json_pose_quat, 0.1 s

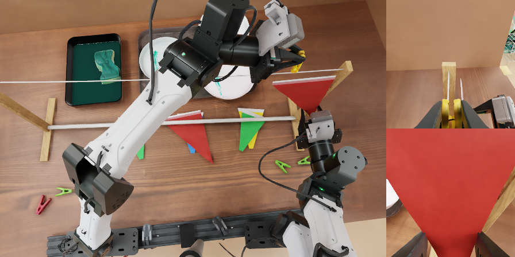R 306 -330 187, 99 -1 -13, 4 -93 37, 37. L 346 -225 390, 0 -97 -23, -100 0 1, 15. Camera 50 -6 853, 32 -2 -95, -5 -100 0
{"right": {"position": [0.306, -0.330, 0.187], "rotation": [0.128, 0.738, 0.138, 0.647], "gripper": 0.037}, "left": {"position": [0.346, -0.225, 0.390], "rotation": [0.441, 0.557, -0.552, 0.438], "gripper": 0.015}}

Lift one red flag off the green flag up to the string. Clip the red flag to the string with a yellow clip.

{"right": {"gripper": 0.022}, "left": {"rotation": [0.441, 0.557, -0.551, 0.437], "gripper": 0.000}}
